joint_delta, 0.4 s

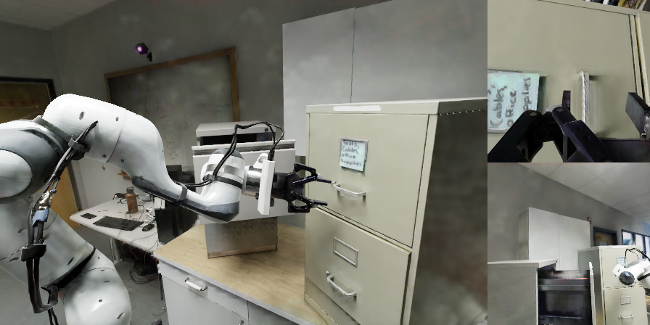R joints -17 -25 -13 -141 -113 136 23, 444 -388 538, 38 -92 -14, -16 9 -98, 60. Camera -197 -536 781, 82 52 -23, 53 -85 -5

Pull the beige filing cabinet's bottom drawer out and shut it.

R519625499474436426660501
